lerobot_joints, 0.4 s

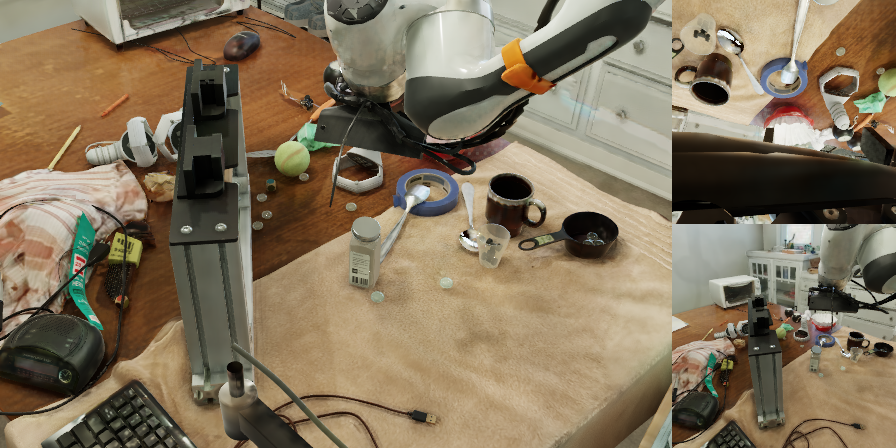R joints 22 -1 -14 -127 -45 124 106, 555 -43 251, 19 -55 -82, 95 31 1, 74. Camera 33 787 879, 46 -62 -64, -80 -60 0
{"j1.pos": 22.1, "j2.pos": -1.3, "j3.pos": -13.9, "j4.pos": -127.3, "j5.pos": -44.6, "j6.pos": 123.9, "j7.pos": 106.4, "grip.pos": 87}

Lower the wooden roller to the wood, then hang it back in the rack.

{"j1.pos": 22.5, "j2.pos": 8.3, "j3.pos": -12.3, "j4.pos": -105.6, "j5.pos": -31.8, "j6.pos": 118.4, "j7.pos": 84.5, "grip.pos": 100}
